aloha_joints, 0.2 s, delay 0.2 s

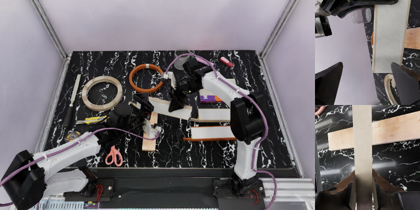R joints 24 113 89 -49 -49 -40, 322 -31 119, -14 77 -63, 93 -13 -36, 22. L joints -45 65 34 8 -1 82, 294 73 193, 68 -63 -38, -36 17 -92, 86. Camera -174 7 949, 52 2 -85, 1 -100 -2
[-0.785, 1.129, 0.600, 0.142, -0.019, 1.436, 0.99, 0.424, 1.979, 1.559, -0.857, -0.857, -0.704, 0.25]

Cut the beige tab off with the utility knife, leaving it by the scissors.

[-0.574, 0.932, 0.620, -0.151, 0.161, 1.524, 1.00, 0.506, 1.818, 1.358, -0.670, -0.697, -0.761, 0.00]
